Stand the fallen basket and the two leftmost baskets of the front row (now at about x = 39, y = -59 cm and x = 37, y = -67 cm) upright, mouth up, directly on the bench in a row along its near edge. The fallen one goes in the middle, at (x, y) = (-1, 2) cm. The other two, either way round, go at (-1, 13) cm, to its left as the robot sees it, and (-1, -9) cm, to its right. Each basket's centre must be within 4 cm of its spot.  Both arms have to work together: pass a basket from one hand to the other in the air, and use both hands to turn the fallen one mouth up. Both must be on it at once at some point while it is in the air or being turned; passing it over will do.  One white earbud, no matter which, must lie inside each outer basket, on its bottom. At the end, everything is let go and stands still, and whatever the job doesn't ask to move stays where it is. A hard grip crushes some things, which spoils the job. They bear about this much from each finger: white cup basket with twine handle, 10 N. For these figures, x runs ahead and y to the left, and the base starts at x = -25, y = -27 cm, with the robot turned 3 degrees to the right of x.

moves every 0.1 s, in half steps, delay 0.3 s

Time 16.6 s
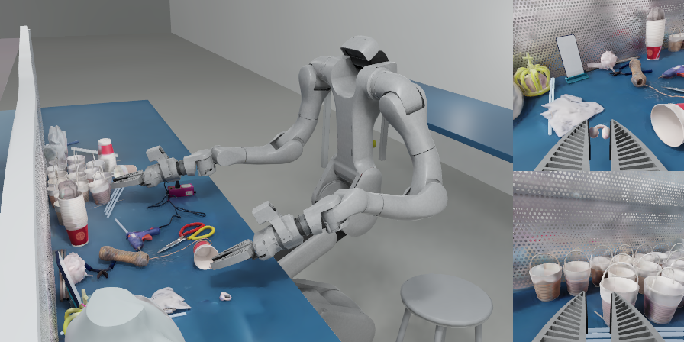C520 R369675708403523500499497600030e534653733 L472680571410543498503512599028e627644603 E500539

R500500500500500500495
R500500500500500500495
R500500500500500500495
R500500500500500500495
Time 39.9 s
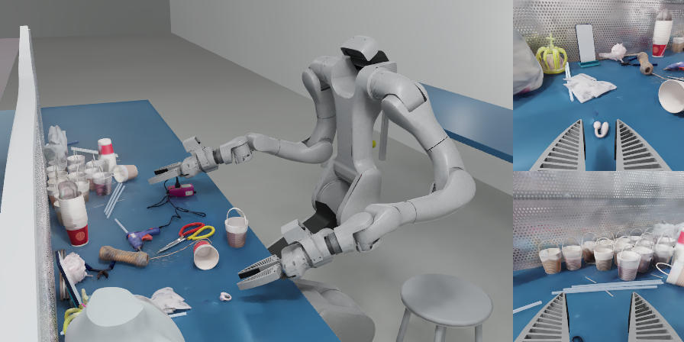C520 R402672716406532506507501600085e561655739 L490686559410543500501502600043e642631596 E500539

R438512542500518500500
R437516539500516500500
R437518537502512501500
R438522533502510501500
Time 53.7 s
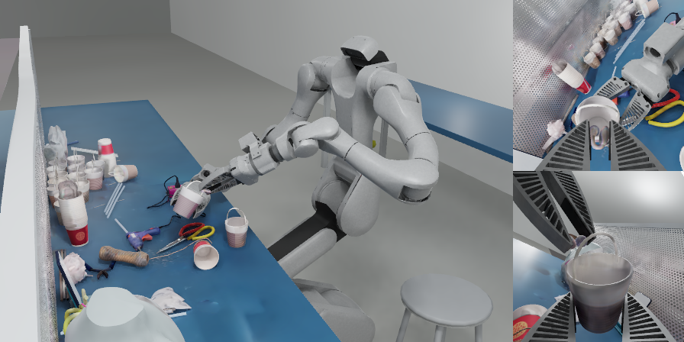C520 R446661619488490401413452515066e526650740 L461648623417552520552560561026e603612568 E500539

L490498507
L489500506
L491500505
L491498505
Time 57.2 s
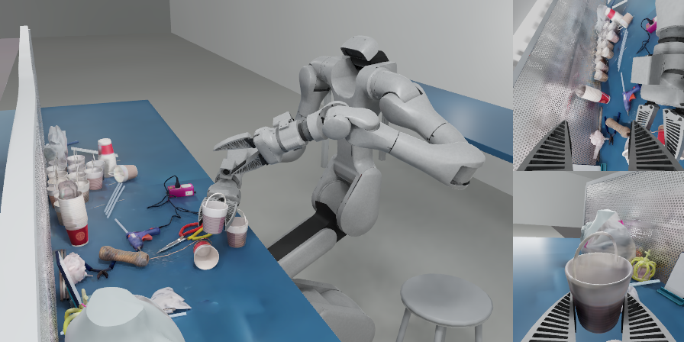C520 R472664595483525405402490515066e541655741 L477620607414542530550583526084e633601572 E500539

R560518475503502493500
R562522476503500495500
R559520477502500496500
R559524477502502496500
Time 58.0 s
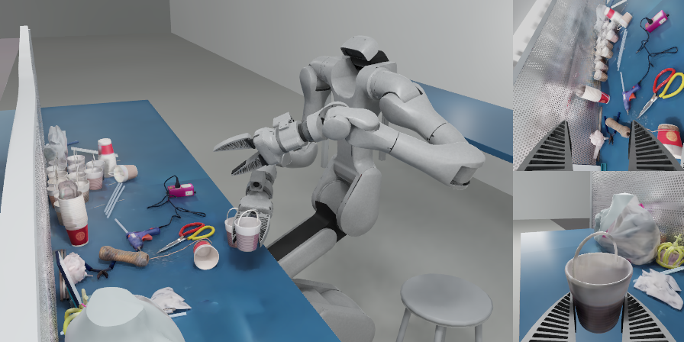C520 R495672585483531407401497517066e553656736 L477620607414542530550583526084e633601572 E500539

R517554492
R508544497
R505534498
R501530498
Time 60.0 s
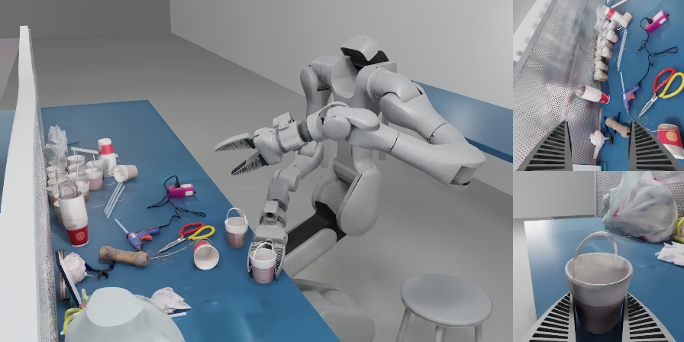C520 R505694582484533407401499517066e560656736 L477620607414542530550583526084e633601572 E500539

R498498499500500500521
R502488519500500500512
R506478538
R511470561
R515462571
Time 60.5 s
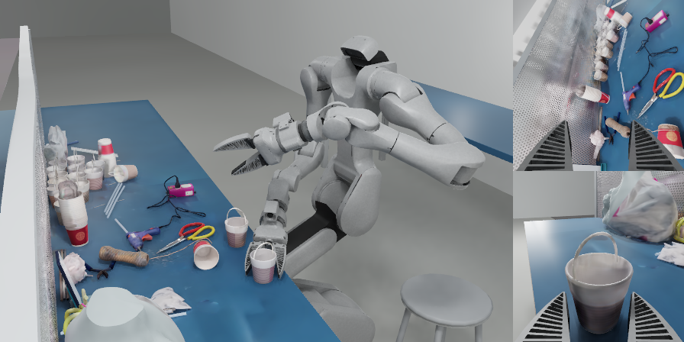C520 R505692583484532407401499517085e561656738 L477620607414542530550583526084e633601572 E500539

R514432551
R511408527
R496398531502502496500
R483406545504504497500
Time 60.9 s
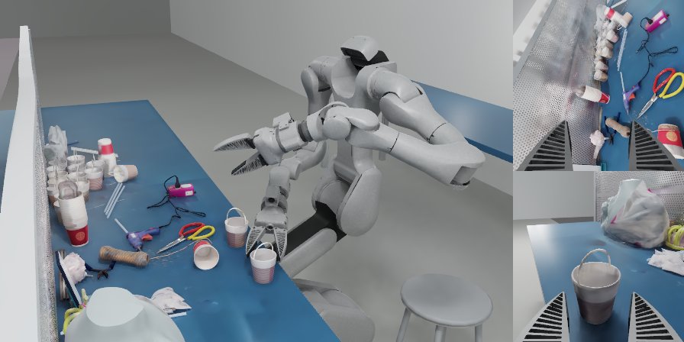C520 R506684592483532407401499517086e562655745 L477620607414542530550583526084e633601572 E500539

R476444557505504498500
R471478562505504498500
R472500564506504496500
R475502563506504496500
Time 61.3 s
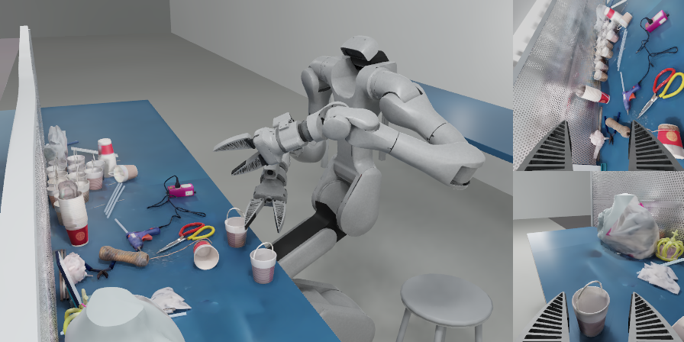C520 R503665600482534408402499519086e562655747 L477620607414542530550583526084e633601572 E500539

R474504565506504496500
R474506565506504496500
R475508563506504496500
R476508561506504496500
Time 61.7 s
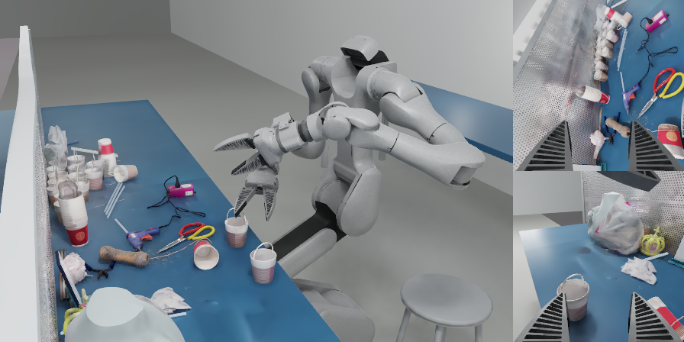C520 R494663614478537410403500524086e561655753 L477620607414542530550583526084e633601572 E500539

R475508563505504498500
R475506563505504498500
R477506562506504496500
R476506561506504496500
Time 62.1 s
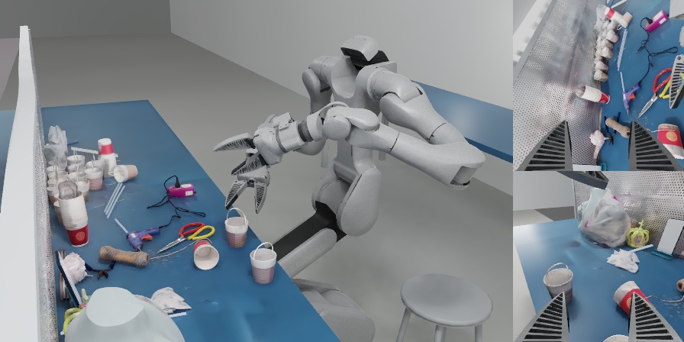C520 R487663627475541412404500528086e560653758 L477620607414542530550583526084e633601572 E500539

R475506563504504495500
R475506563504504495500
R476508561506504496500
R476506561506504496500
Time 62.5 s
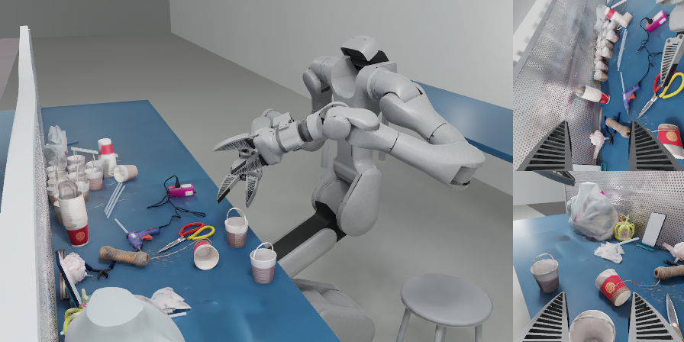C520 R479663639472544415405500532086e560652763 L477620607414542530550583526084e633601572 E500539

R476506561506504496500
R476506561506504496500
R474506561506504496500
R473508562506504496500
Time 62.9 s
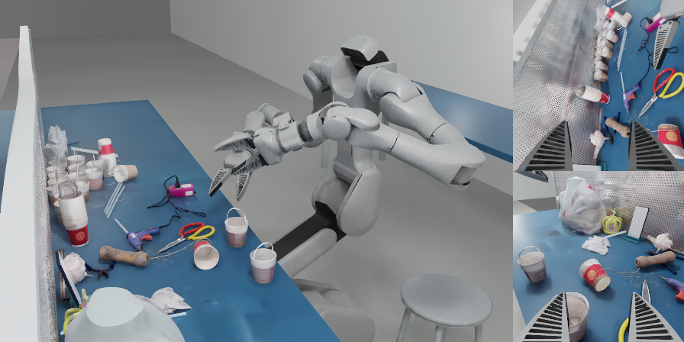C520 R473663650469547417406500535086e559650767 L477620607414542530550583526084e633601572 E500539

R473510562506506496500
R473510562506506496500
R473508562504504495500
R473508562504504495500
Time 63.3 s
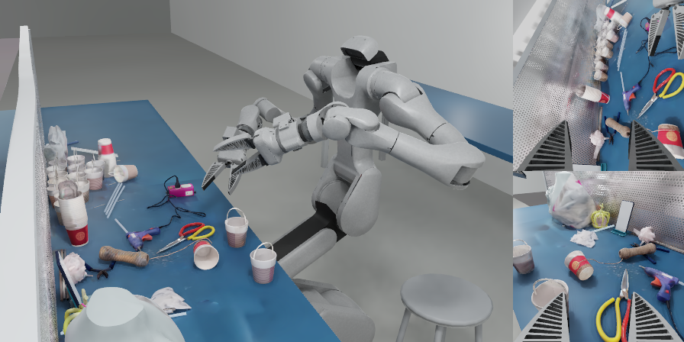C520 R465663664466550421408500539086e557648771 L477620607414542530550583526084e633601572 E500539

R471506562506504496500
R472504560506504496500
R469506561506504496500
R470506563506504496500
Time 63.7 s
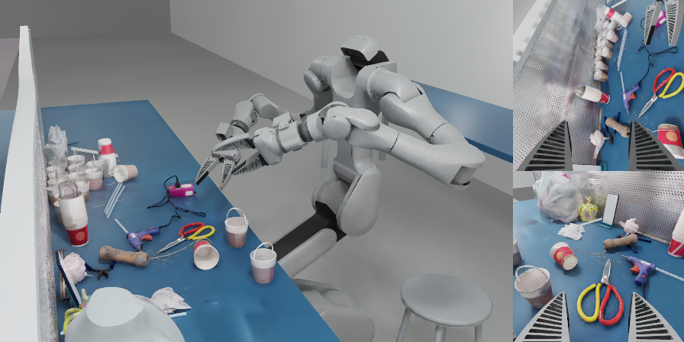C520 R458664677464554424410500543086e555646775 L477620607414542530550583526084e633601572 E500539

R470506563505506498500
R470504559504506497500
R470504559504504495500
R469502561505504498500
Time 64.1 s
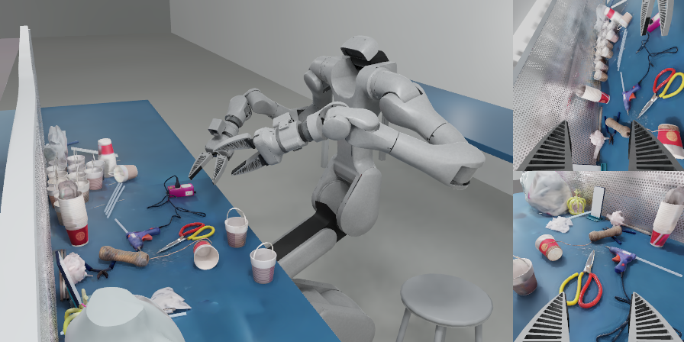C520 R450664690461557427412499547086e552644779 L477620607414542530550583526084e633601572 E500539

R467500562505504498500
R469502561505504498500
R467500562505504498500
R467502562505504498500
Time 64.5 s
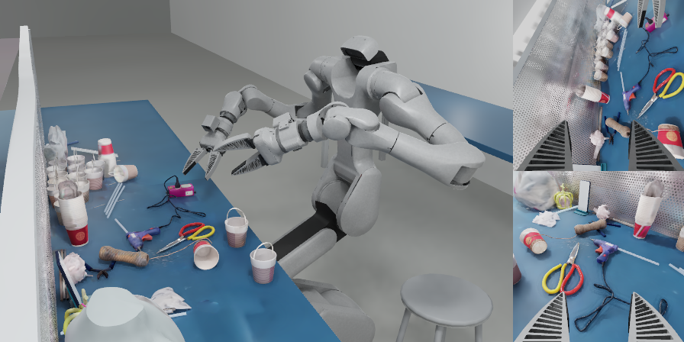C520 R444665702460560431413500550086e550641783 L477620607414542530550583526084e633601572 E500539

R466502564505506498496
R466500564505506498500
R466500564505504498500
R466500564505504498500
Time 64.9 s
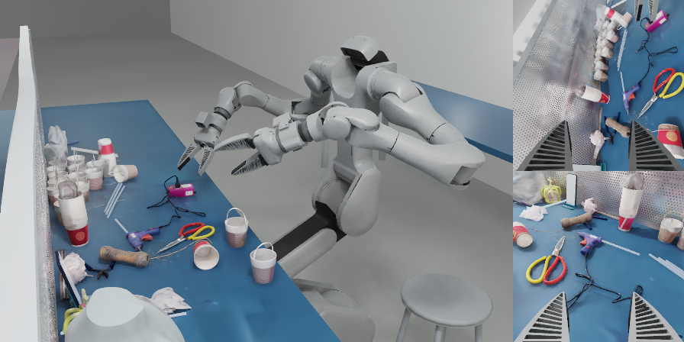C520 R437665713458562434415499553085e546638786 L477620607414542530550583526084e633601572 E500539

R464500563505506498500
R464498563505506498500
R462494562506506501500
R460494563506504501500
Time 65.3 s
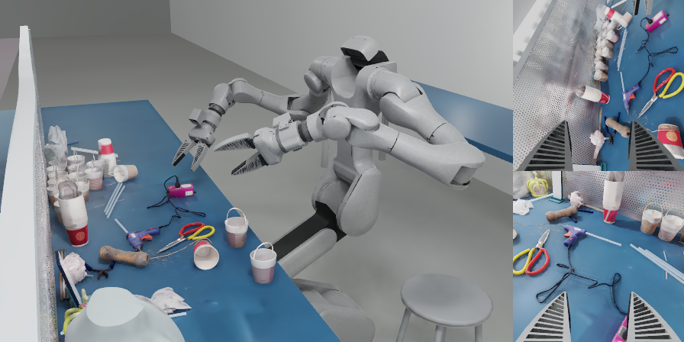C520 R429666728457566438418499557082e542634789 L477620607414542530550583526084e633601572 E500539

R462494562505504498500
R460492563504506500500
R460490561504506500500
R462492562504504500500e477462520
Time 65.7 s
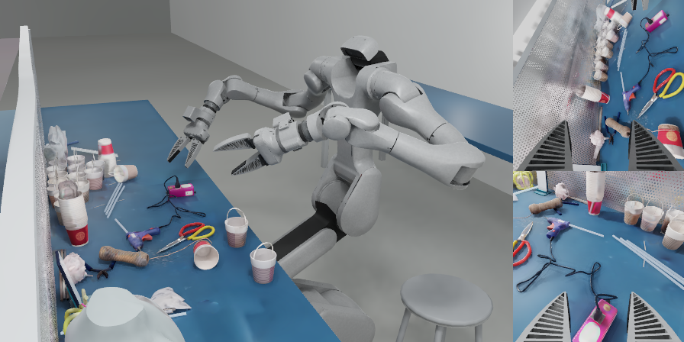C520 R422667740456569443420498560082e538629792 L477620607414542530550583526084e633601572 E500539

R460492563504504500500e476458522
R462500566507506499500
R462510557507506499500
R460514548505504498500
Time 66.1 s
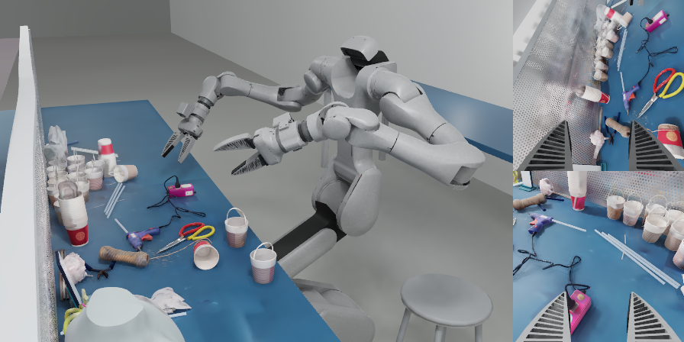C520 R414666753453570446422497563082e533624794 L477620607414542530550583526084e633601572 E500539

R460518539
R462516529502502501500
R467514522502504501500e480484500
R479502512e491484505
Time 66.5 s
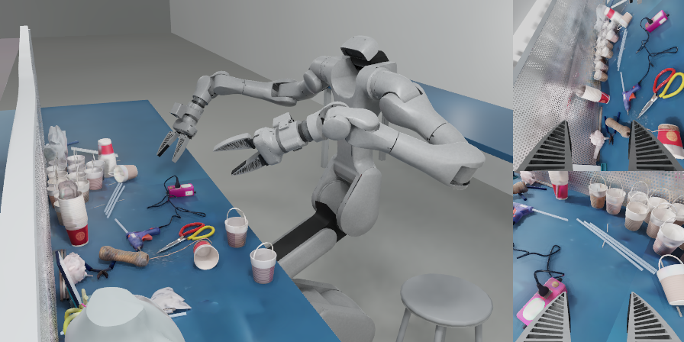C520 R407671763453573451424496565082e528620795 L477620607414542530550583526084e633601572 E500539

R488504503
R494516495
R490514493
R490508493
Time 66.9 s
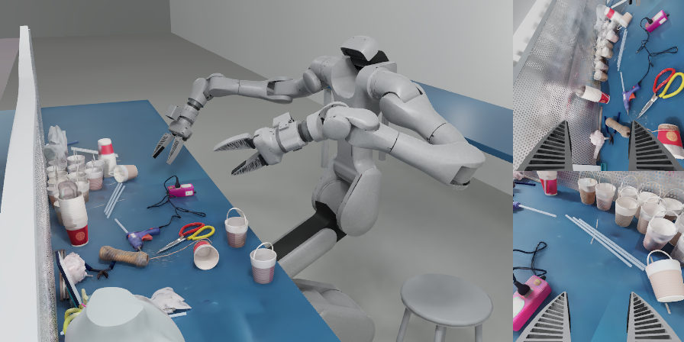C520 R403673766452574452426495567082e525618794 L477620607414542530550583526084e633601572 E500539

R492506494
R492506494
R492506494
R492506494
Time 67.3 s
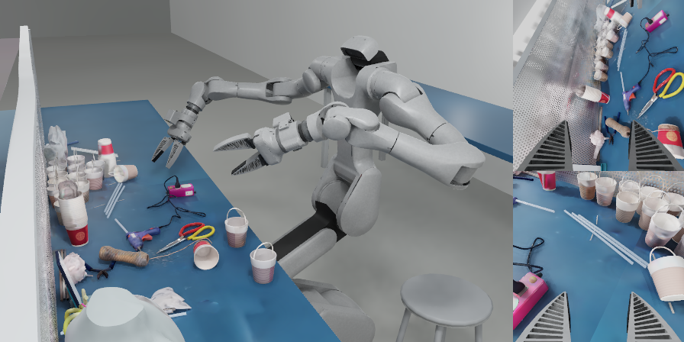C520 R402678766453574453425495566082e524619793 L477620607414542530550583526084e633601572 E500539

R494504495
R495498496
R496496498
hold
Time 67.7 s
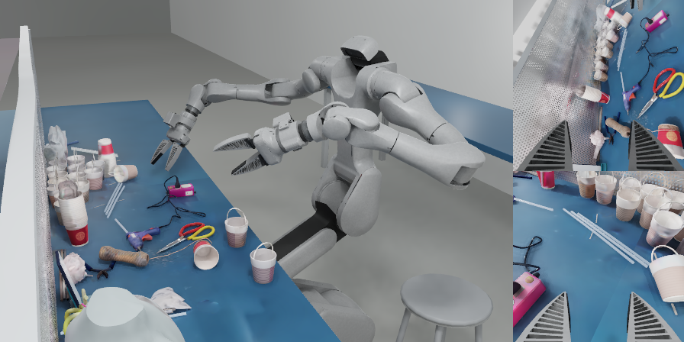C520 R401680765453574452425495566082e524620792 L477620607414542530550583526084e633601572 E500539

R499496497
R499496497
R499496497
R499496497
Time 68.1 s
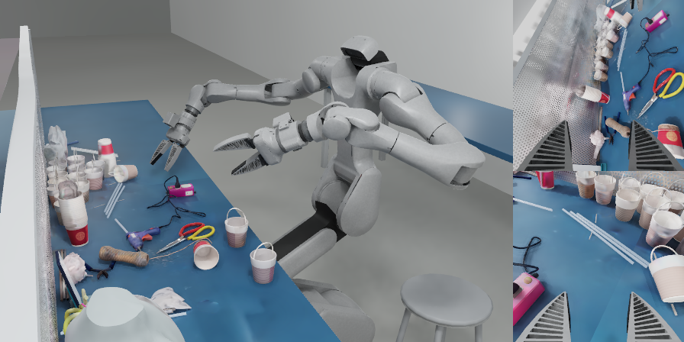C520 R400680765452574452426495567082e523620793 L477620607414542530550583526084e633601572 E500539

hold
B502497500
B504493500
B505488500
B506484500
B506481500
B507479500
B507479500
B507478500
B507478500
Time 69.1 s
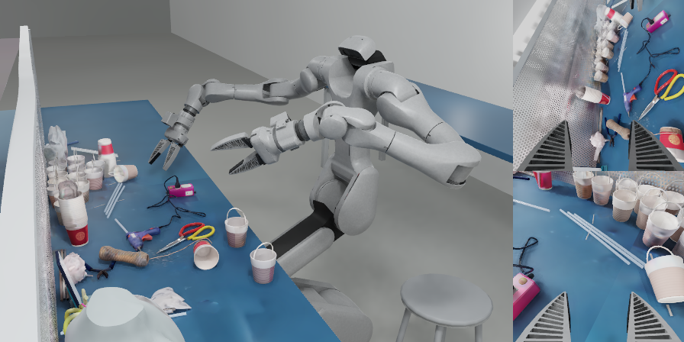C520 R398679768452574452426495567082e521620795 L475620610414542530550583526084e631601575 E500539

B507478500
B507478500
B506479500
B506479500
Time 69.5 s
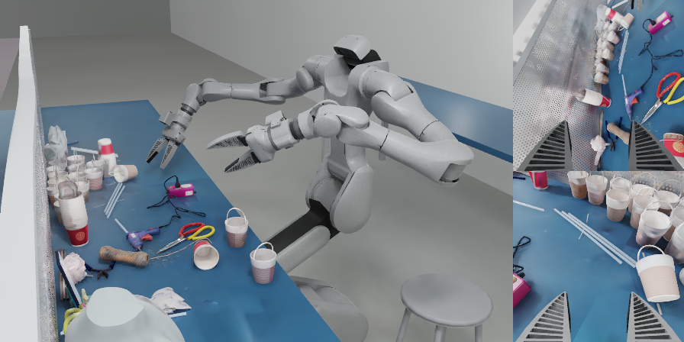C520 R394679771452574452426495567082e517620798 L471620613414542530550583526084e627601578 E500539

B506479500
B507479500
B507479500
B507478500
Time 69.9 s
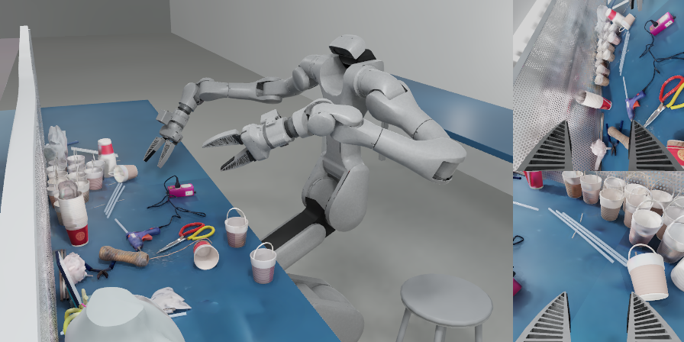C520 R391679775452574452426495567082e514620802 L468620617414542530550583526084e624601582 E500539

B507478500
B507478500
B507478500
B507479500
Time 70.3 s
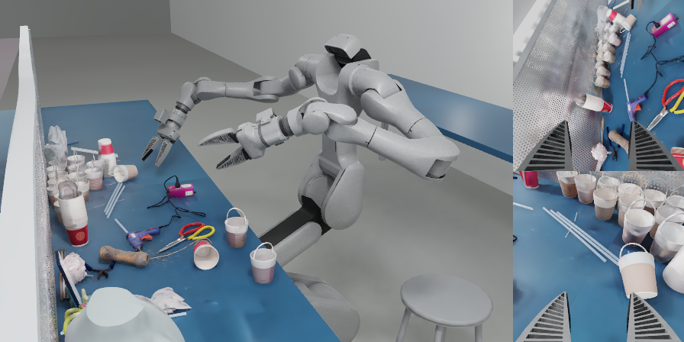C520 R388679779452574452426495567082e511620806 L465620621414542530550583526084e621601586 E500539

B506479500
B506479500
B506479500
B507479500
